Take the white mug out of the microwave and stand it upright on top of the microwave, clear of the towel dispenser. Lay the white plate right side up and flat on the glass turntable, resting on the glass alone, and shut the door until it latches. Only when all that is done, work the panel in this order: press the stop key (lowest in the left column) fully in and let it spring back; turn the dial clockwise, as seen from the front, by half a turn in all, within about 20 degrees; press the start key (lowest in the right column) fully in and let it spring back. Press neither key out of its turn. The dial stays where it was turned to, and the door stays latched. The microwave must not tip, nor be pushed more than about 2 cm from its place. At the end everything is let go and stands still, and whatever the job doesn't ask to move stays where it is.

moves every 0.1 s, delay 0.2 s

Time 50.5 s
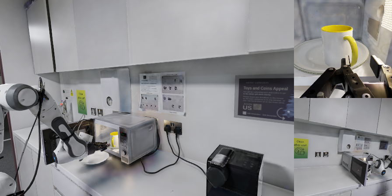C508 R429618533567510574574498433041e363518419

R510510519
R508511517
R507511516
R507511515
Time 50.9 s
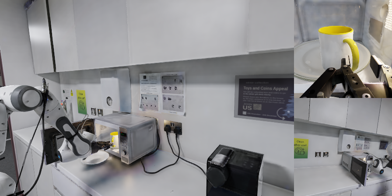C508 R433619537567510574574498433041e364520422

R506510514
R505510513
R504510512
R504510512
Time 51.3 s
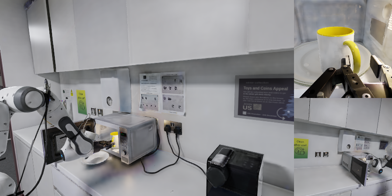C508 R435619540567510574574498433041e366521424

R502510510
R501510508
R500510507
R499510506
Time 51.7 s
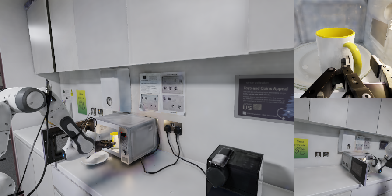C508 R437619542567510574574498433041e366522425

R499510506
R499509505
R499506504
R498503503
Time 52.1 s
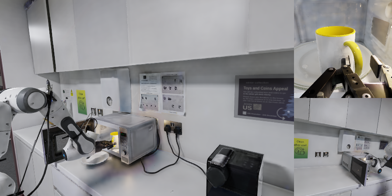C508 R437620542567511574574499433041e367523426

R498500502
R498498501
R498497500
R499497499
